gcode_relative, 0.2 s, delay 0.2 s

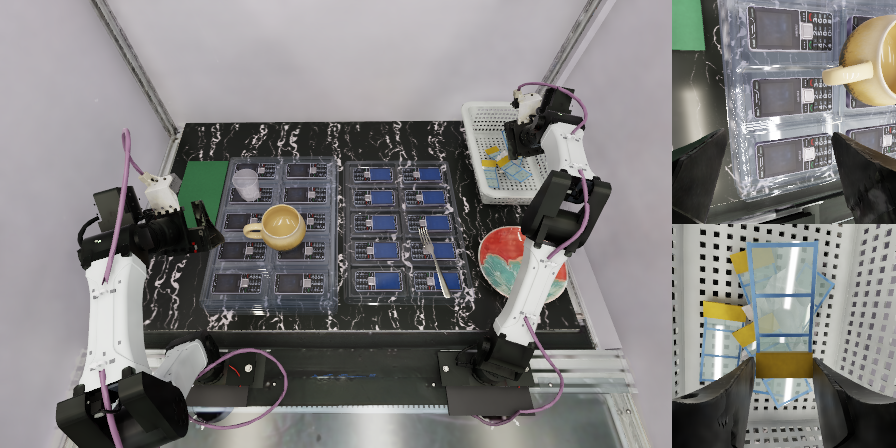R 560 -492 96, 61 -10 -79, 11 -97 21, 44. L 242 316 180, 65 -27 -71, -4 -95 32, 84. Camera -122 9 856, 51 2 -86, 1 -100 -2

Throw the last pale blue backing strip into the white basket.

T1 G91 G1 X-0.2 Y0.0 Z-0.4 A-0.2 B0.3 C0.0 S63.5
